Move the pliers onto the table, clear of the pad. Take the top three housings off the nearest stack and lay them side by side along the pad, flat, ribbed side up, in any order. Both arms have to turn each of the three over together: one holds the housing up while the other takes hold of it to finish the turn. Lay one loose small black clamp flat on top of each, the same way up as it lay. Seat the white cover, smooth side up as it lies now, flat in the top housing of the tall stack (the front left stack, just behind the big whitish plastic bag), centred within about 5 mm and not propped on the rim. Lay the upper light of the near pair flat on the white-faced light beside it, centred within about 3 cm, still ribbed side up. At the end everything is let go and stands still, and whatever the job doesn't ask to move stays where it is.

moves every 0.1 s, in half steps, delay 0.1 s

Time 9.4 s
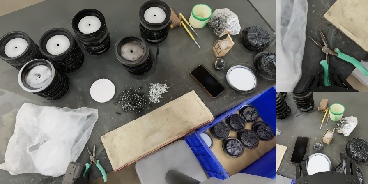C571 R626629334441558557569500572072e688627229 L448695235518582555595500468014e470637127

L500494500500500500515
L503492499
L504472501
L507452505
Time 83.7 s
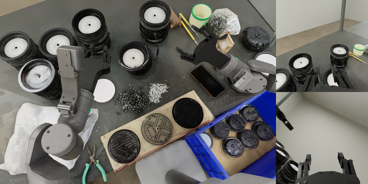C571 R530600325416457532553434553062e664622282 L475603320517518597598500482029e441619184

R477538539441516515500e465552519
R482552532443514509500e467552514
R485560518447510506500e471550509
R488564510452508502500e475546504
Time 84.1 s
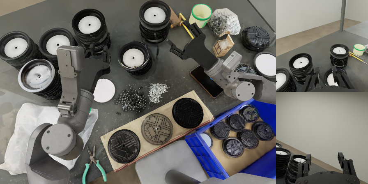C571 R527607333425468558566466567062e657631286 L475603320517518597598500482029e441619184

R489560502461506501500e478542501
R492552497468504499500e483534500
R493542495475502497500e488526498
R497524497485502499500e492516497
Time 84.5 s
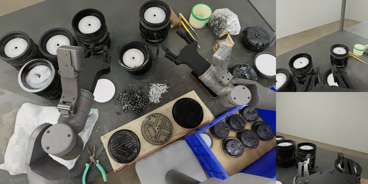C571 R525617335428485568569485570062e653638287 L475603320517518597598500482029e441619184

R499514497e496508499
R499510497
R501508498
R501508498
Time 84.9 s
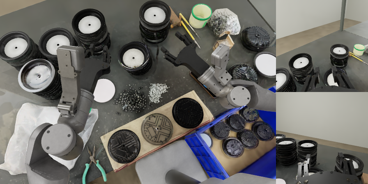C571 R524618334428487569570488571062e652640287 L475603320517518597598500482029e441619184

R501508498
R501508498
R500506500
R500504500
hold
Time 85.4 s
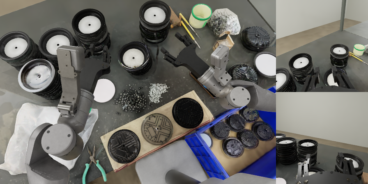C571 R524619334428488569570488571062e651640287 L475603320517518597598500482029e441619184

R498506499e499500502
R487516495492498499500e492498505
R473530488483496500500e483496513
R460538481477494500500e472490519
R450550473471492498500e464486523
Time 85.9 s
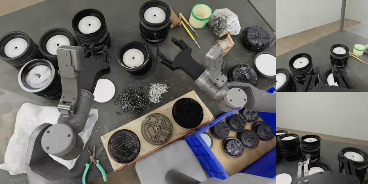C571 R521625332427495568568495573062e649640288 L475603320517518597598500482029e441619184

R445562465469492493500e458480527
R444576456464492487500e451474529
R445584448463492484500e447468529
R453592442465494479500e443464528
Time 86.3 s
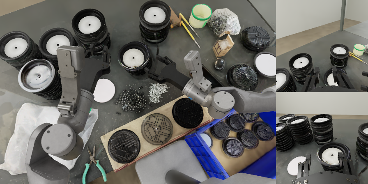C571 R510642324424519562565511576062e640636293 L475603320517518597598500482029e441619184

R465600438465496472500e441458527
R480600439469498467500e441452523
R496598445474500465500e442448519
R513594452479504465500e446448514
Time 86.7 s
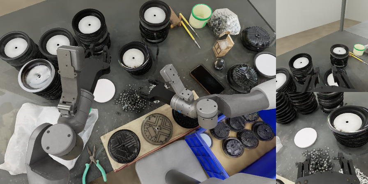C571 R505665310431551551566517573062e628628298 L475603320517518597598500482029e441619184

R529584462484506462500e449448511
R536572471488506464500e455450507
R538556482493506468500e463454503
R538544490495506473500e470460502
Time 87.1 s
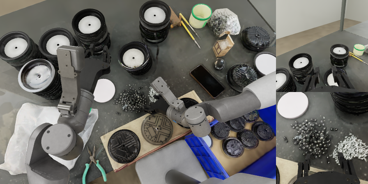C571 R512684301450575545573508568062e619619300 L475603320517518597598500482029e441619184

R530528498499506480500e478468501
R518512504502504490500e487480500
R507500505e496490499
R501496504
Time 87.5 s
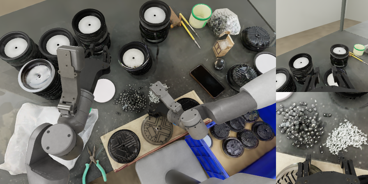C571 R517690300461581544575500566062e615614300 L475603320517518597598500482029e441619184

R501496504
R499496504
R499496504
R499496504
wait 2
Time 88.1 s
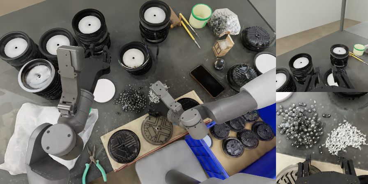C571 R517690300461581545576500565062e614614300 L475603320517518597598500482029e441619184

hold
R497502503500500500460
R493504502500500500460
R491506501500500500468
R492508499498500499486
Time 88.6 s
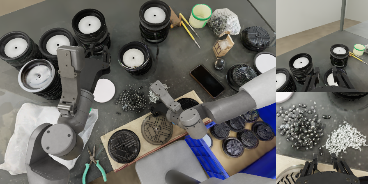C571 R517690301462581545576500565026e614614300 L475603320517518597598500482029e441619184

R492510499498500499495
R492510499
R492510499
R496508499
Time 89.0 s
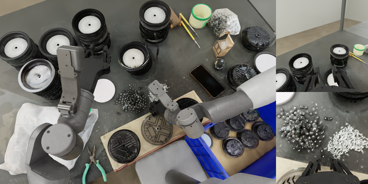C571 R515690301462581545576500565017e612614300 L475603320517518597598500482029e441619184

R499510497
R498514499
R496516501
R496514501
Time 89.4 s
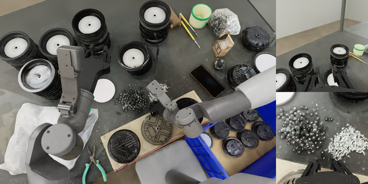C571 R514692302462581545576500565017e611615300 L475603320517518597598500482029e441619184

R498512499
R501512498
R501514496
R501516496
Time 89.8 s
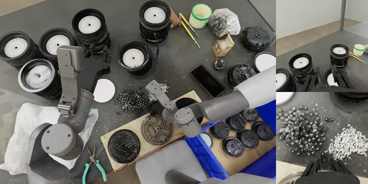C571 R514693302462581545576500565017e611615300 L475603320517518597598500482029e441619184

R499516496
R499514497
R501514496
R501516496
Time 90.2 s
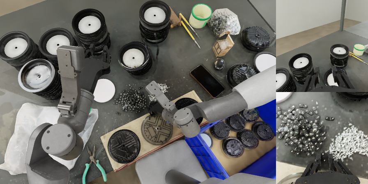C571 R513695302462581545576500565017e610616300 L475603320517518597598500482029e441619184

R500500500500500500500
R500500500
hold
hold
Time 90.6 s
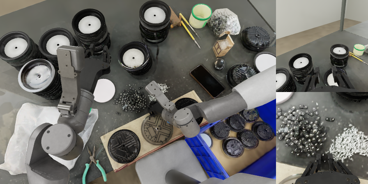C571 R513695303461580545576500565017e610616300 L475603320517518597598500482029e441619184

hold
R501504498500500500484
R503504497500500500484
R503504497500500500492
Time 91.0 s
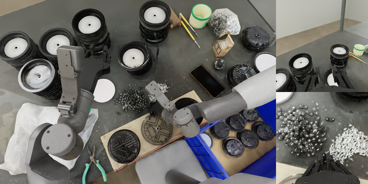C571 R513695303461580545576500565008e610616300 L475603320517518597598500482029e441619184

R501504496500500500493
R505478493500500500493
R509452488
R506438496499484502493
R506442502499468502493
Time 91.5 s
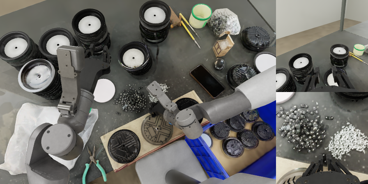C571 R514690300461581544574499567008e613614300 L475603320517518597598500482029e441619184

R509444510499464502493
R507442509501464503493
R505462508501482503493
R502484505e513504498
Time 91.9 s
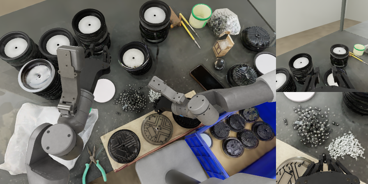C571 R516680301451581532556500583008e624607299 L475603320517518597598500482029e441619184

R498496499e504510501
hold
hold
hold
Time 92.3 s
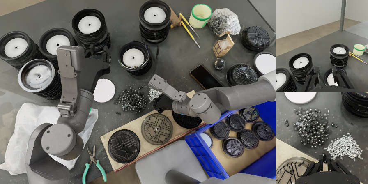C571 R516679301451581532555500584008e625608299 L475603320517518597598500482029e441619184

R501500503502498501493e504500499
R500496506503496503493e509496499
R503494510502492505493e518492496
R505488517506488507493e528486493
R508486520510486508493e533482491
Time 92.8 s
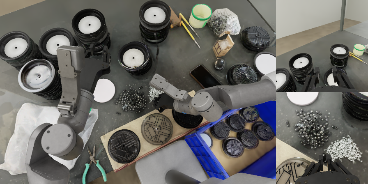C571 R516678303447579531551501586008e628607299 L475603320517518597598500482029e441619184

R510486519510482508493e538480488
R518486515508478507493e546478485
R527486512508476507493e552478481
R536490507507476505493e555480478
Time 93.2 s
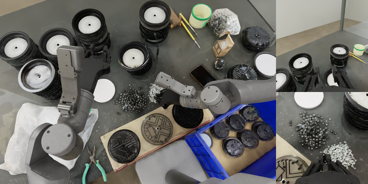C571 R518676305437573526537498593008e636603296 L475603320517518597598500482029e441619184

R543496499506474500493e554484475
R550502493505472498493e555486473
R559508485504472495493e556488469
R564512481502472494493e554490469
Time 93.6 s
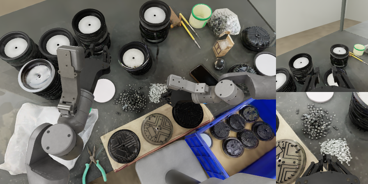C571 R527676304433572515517495598008e647601291 L475603320517518597598500482029e441619184

R567514475498474493493e552494468
R567516473497478490493e548498468
R566518471498480489493e543500471
R562518471497480490493e537502473
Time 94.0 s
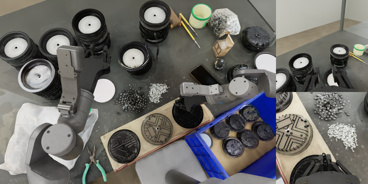C571 R540680298436577502498496600008e657600285 L475603320517518597598500482029e441619184

R555516473496484492493e532504476
R546512479496488492493e525504479
R534508483496490494493e518502485
R518502492499496497493e510500491
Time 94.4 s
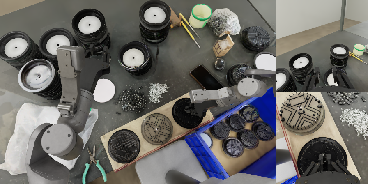C571 R551683292441580492486500599008e663601281 L475603320517518597598500482029e441619184

R507500498e504500495
hold
hold
hold
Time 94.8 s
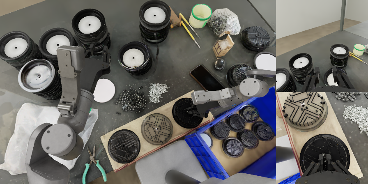C571 R553684291442581491485500599008e664601280 L475603320517518597598500482029e441619184

hold
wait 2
R500504500
R500508500
R501510498
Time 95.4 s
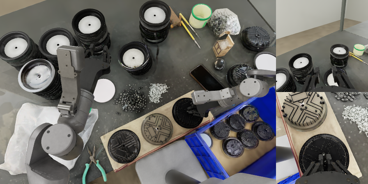C571 R553684292442581492485499599008e664601279 L475603320517518597598500482029e441619184

R501514498e503524503
R501514498e503528503
R499512496
R501512498
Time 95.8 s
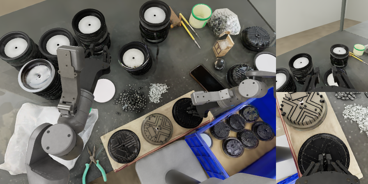C571 R553686292442581492485499599008e665604280 L475603320517518597598500482029e441619184

R500512500
R500514500
R501514498
R500500500500500500493
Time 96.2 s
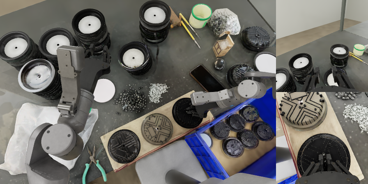C571 R552687292441580492485499599008e665605280 L475603320517518597598500482029e441619184

R500500500
R500500500
hold
R500500500500500500514
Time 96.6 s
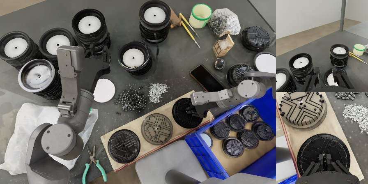C571 R552687292441580492485499599008e665605280 L475603320517518597598500482029e441619184

R500500500500500500513
R500492500500500500510
R501488498
R517450512
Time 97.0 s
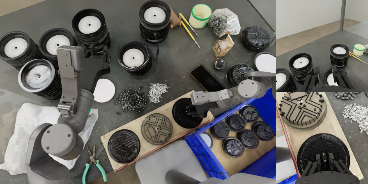C571 R552686292441580492485499599019e666605279 L475603320517518597598500482029e441619184

R530416528e540506461
R537412545
R540426549
R544434548
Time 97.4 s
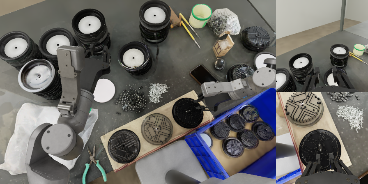C571 R559673296442581491484500599020e671606273 L475603320517518597598500482029e441619184

R544434548
R524458532
R505482515
R499496502
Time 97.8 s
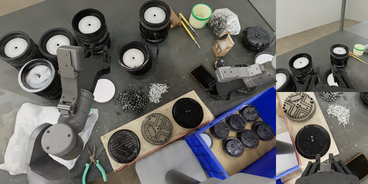C571 R566663303441580492485499599020e675607269 L475603320517518597598500482029e441619185

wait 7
L505508504499504502500e499498502
L519530511493512506500e500496511
L536562519485522512500e502490524
L546592521479530518500e503486533
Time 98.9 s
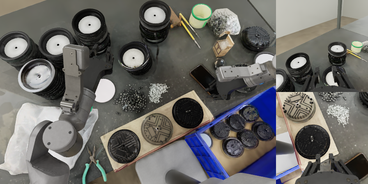C571 R566663304441580492485499599020e675607269 L478607321523521595597502476029e441618186

L544612514473532520500e504482536
L537620503470530519500e504478536
L525612494468526518500e505478534
L512590490473520516500e505482527
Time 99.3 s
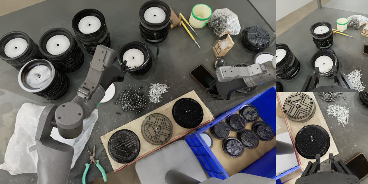C571 R566663304441580492485499599020e675607269 L487630323540543581588508453029e441615192

L503554492484512509500e503488516
L499522497492504504500e502494505
L498504499
hold
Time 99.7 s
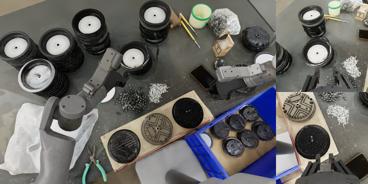C571 R566663304441580492485499599020e675607269 L488640321543554573583508445029e442613196

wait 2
L509524505497504501500e502500513
L529580519485516505500e512498549
L554648528472530511500e528498593
L559694519463540519500e543498616
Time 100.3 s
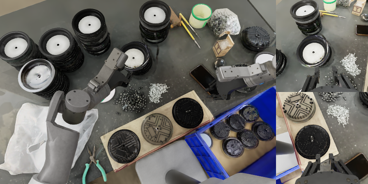C571 R566663304441580492485499599020e675607269 L493650324547560565578507438029e444612203

L548704498461542526500e555500618
L525670484466536528500e554502596
L510608484478524520500e538502559
L500542494493508508500e517502523
